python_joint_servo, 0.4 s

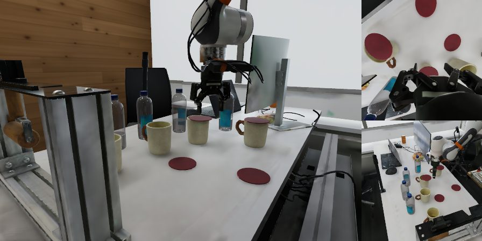R joints -22 16 -1 -123 0 141 4, 528 -227 145, 0 0 -100, 47 88 0, 88. Camera 169 416 303, 59 -77 -25, -79 -61 0
arm.servo_j([-0.390, 0.284, -0.018, -2.145, 0.002, 2.468, 0.078])
arm.gripper.move(0.088)

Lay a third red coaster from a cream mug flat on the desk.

arm.servo_j([-0.387, 0.347, -0.020, -2.080, 0.003, 2.457, 0.101])
arm.gripper.move(0.089)
